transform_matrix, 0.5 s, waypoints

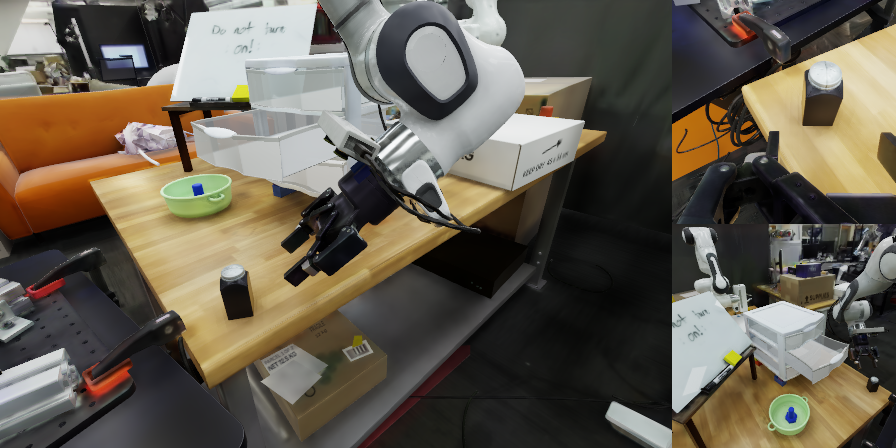R 337 -195 72, -60 52 -60, 66 75 0, 71. Camera 89 -474 315, 69 55 -46, 60 -80 -5
matrix: -0.455 0.658 -0.599 0.337 0.398 0.753 0.524 -0.195 0.796 0.000 -0.605 0.072; gripper: 0.071

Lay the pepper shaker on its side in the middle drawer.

matrix: -0.423 0.676 -0.604 0.336 0.389 0.737 0.553 -0.189 0.818 -0.001 -0.575 0.077
